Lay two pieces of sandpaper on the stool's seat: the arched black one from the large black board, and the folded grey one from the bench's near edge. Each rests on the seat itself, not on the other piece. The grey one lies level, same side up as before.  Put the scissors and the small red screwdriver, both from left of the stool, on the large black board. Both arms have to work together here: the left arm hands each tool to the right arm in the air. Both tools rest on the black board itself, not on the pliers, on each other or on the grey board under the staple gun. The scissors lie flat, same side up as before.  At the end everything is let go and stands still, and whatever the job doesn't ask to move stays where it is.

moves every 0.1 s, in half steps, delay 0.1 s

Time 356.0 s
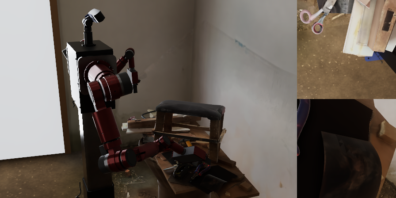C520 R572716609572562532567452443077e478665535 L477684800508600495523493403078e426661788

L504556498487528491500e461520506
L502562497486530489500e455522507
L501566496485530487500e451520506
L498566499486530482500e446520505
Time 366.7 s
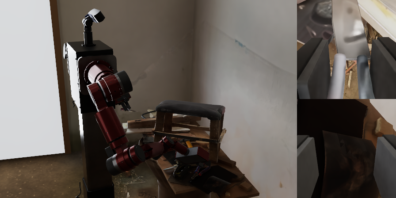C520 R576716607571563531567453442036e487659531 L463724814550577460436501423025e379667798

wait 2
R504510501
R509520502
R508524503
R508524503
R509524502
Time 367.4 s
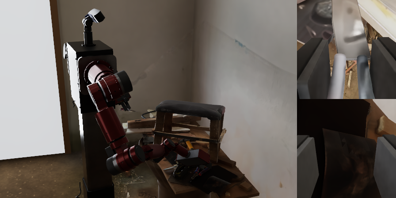C520 R578721607571563531567453442036e487661533 L463724814549577460436501423025e379667798

R509522502
R508522503
R508522503
R506514502
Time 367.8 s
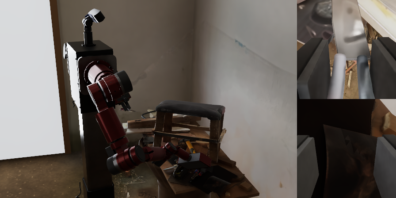C520 R580726608571563531567453442036e487662535 L463724814549577460436501423025e379667798

R504512501
R506516502500498497500
R506514502
R503514500
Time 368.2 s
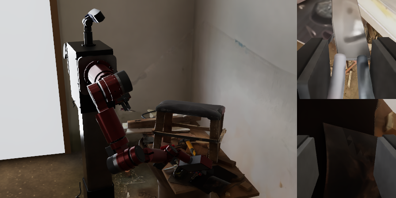C520 R581729608571562531567452443036e487664538 L463724814549577460436501423025e379667798

R506514499
R506512499
R503506500
R503506500
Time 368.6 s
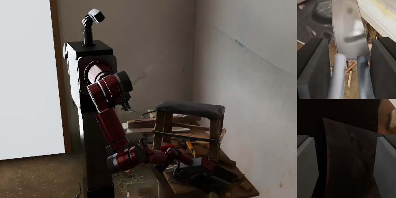C520 R582731608571562531567452443036e487664539 L463724814549577460436501423025e379667798

R504508498
R504508498
R503508500
R503506500
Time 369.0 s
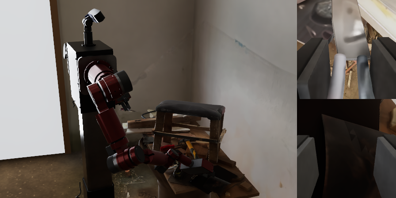C520 R583733607571562531567452443036e486665540 L463724814549577460436501423025e379667798

R503504500
R504504498
R504506498
R501504498
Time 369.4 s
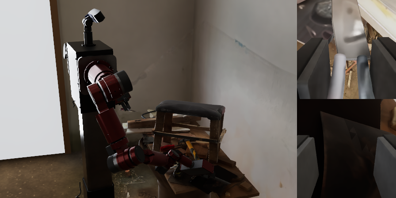C520 R583734607571562531567452443036e486665541 L463724814549577460436501423025e379667798

R500504500
R500504500
R501504498
R501504498
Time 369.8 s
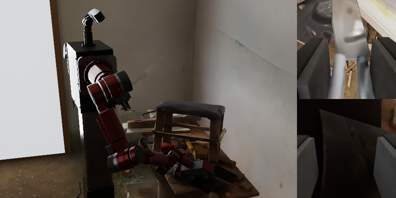C520 R584735607572562531567452443036e486666541 L463724814549577460436501423025e379667798

R503504500
R503504500
R501504498
R501504498
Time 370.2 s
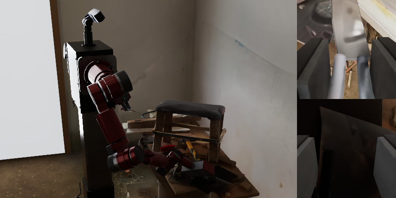C520 R584735606572562531567452443036e486666542 L463724814549577460436501423025e379667798

R501504498
hold
R502500501500500500491
R502500501500500500491
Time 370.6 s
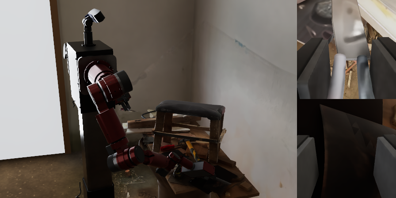C520 R584736606572562531567452443030e486666542 L463724814549577460436501423025e379667798

R500500500500500500483
R500500500500500500483
R500500500500500500487
R500500500500500500489
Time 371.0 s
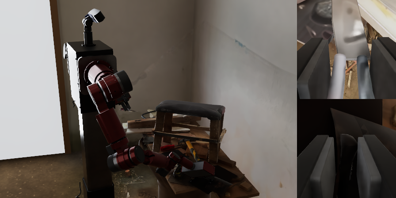C520 R584736606572562531567452443013e486666542 L463724814549577460436501423025e379667798

R500500500500500500491
R500500500500500500495
R500500500500500500495
R500500500500500500495
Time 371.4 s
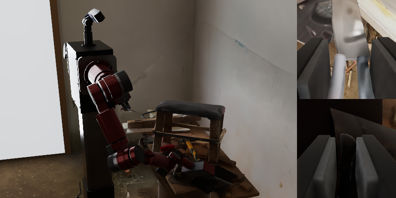C520 R584736606572562531567452443012e486666542 L463724814549577460436501423025e379667798

hold
hold
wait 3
R500490500
R500478500
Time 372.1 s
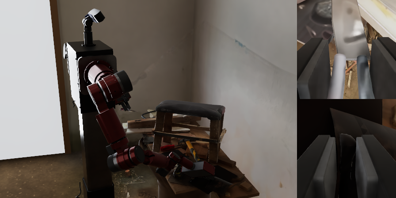C520 R584735606571563531567452443012e487665541 L463724814549577460436501423025e379667798

R501472498
R501472498
R501474498
R500474500502502501490
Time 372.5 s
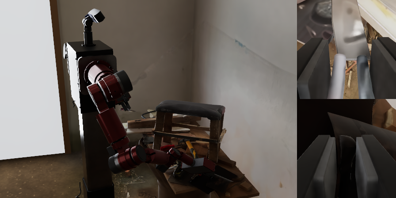C520 R584730606571563531567452443012e488663538 L463724814549577460436501423025e379667798

R500472500
R501472498503504500490
R501472498504506501490
R500474500503506502490
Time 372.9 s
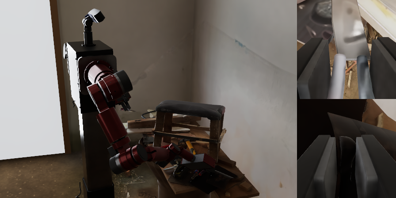C520 R584724606572562531565454440012e489661536 L463724814549577460436501423025e379667798

R502472501504506501490
R502472501504508501490
R501474498506510502490
R502472501507508500490
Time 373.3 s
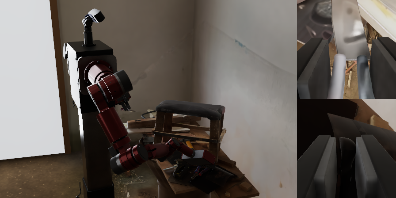C520 R584718606573562528562457434011e490661535 L463724814549577460436501423025e379667798

R500474500506510502490
R500474500508510503490
R500472503509510502490
R500472500507512500490
